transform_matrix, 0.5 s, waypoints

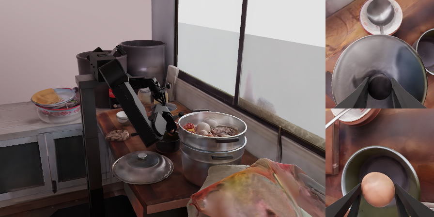R 375 -101 136, 39 32 -86, 6 -94 -32, 50. L 428 153 234, 43 -29 -85, -57 -82 -1, 34. Camera -326 -1710 923, 35 87 -34, 93 -37 0
right matrix: 0.917 0.057 0.395 0.375 -0.079 -0.944 0.320 -0.101 0.391 -0.325 -0.861 0.136; gripper: 0.050
left matrix: 0.697 -0.572 0.432 0.428 -0.490 -0.820 -0.295 0.153 0.523 -0.006 -0.853 0.234; gripper: 0.034

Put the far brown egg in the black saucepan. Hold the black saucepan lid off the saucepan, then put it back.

right matrix: 0.919 0.043 0.392 0.377 -0.094 -0.941 0.324 -0.100 0.383 -0.335 -0.861 0.132; gripper: 0.046
left matrix: 0.696 -0.567 0.440 0.429 -0.484 -0.824 -0.296 0.152 0.531 -0.007 -0.848 0.237; gripper: 0.030
